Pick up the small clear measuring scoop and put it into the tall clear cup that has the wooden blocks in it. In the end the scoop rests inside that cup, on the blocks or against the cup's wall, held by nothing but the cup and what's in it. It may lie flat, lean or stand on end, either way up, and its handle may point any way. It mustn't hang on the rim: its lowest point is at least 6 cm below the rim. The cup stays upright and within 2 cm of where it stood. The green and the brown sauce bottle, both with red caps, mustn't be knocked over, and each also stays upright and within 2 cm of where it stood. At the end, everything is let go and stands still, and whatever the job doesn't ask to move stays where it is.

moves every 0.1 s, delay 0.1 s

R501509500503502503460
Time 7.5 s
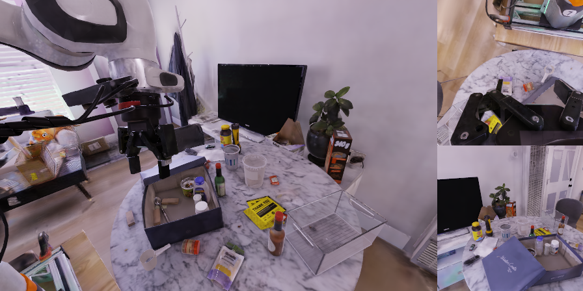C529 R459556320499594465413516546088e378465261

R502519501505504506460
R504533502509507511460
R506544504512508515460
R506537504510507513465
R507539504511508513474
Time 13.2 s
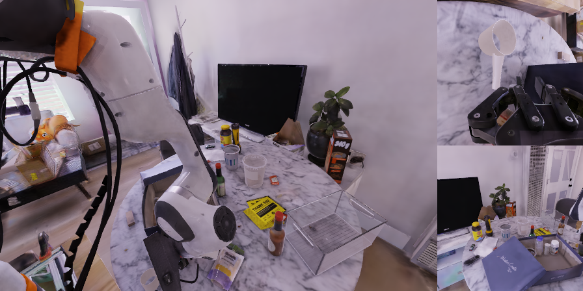C529 R442642335439573530457437565030e439483314

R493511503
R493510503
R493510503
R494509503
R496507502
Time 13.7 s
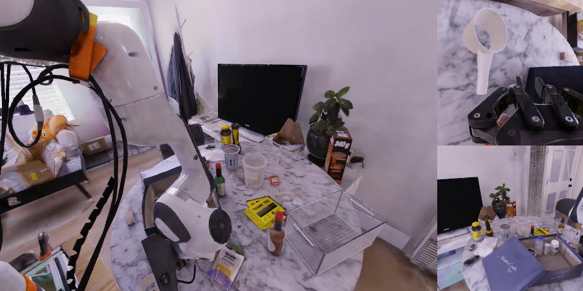C529 R440645337439573530457437565030e440485315

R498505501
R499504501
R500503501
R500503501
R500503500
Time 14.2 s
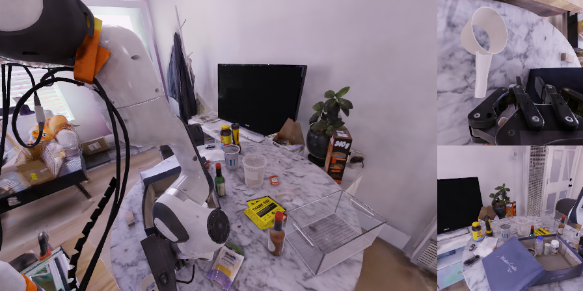C529 R439646337438573529457437565030e441485316

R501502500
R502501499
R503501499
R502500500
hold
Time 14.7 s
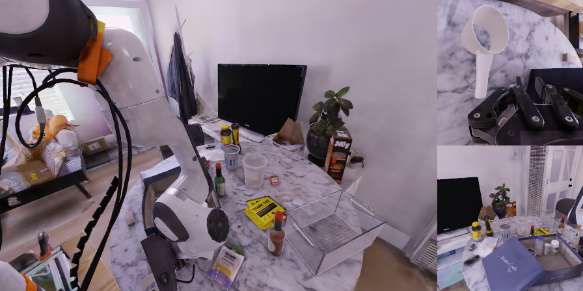C529 R439647337439574529456438565030e440486317

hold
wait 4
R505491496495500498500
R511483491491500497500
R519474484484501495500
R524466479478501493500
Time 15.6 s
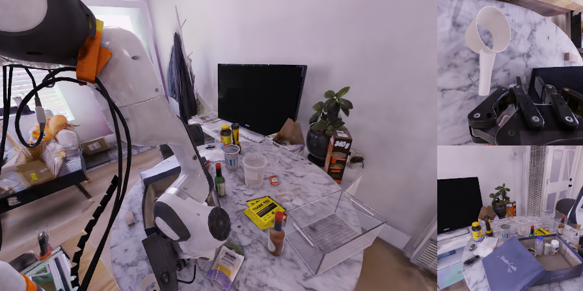C529 R441646335439576525455442568030e438484317

R525466479475501491500
R522470480474501490500
R519476480473501489500
R517481479473501489500
R517487478473502489500
